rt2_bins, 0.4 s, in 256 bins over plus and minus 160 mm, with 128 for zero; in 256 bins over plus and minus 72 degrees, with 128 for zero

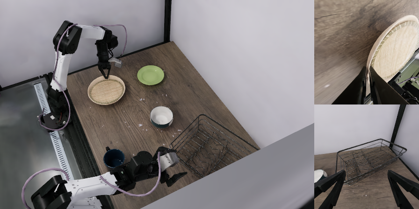R 345 -301 196, 96 -5 -28, -8 -99 -10, 88. L 292 394 46, -15 -45 -88, -32 -82 47, 5. Camera 38 -725 1232, 28 55 -79, 89 -45 0

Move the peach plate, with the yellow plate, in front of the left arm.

0 128 128 128 128 128 128 0 128 128 128 128 128 128 255
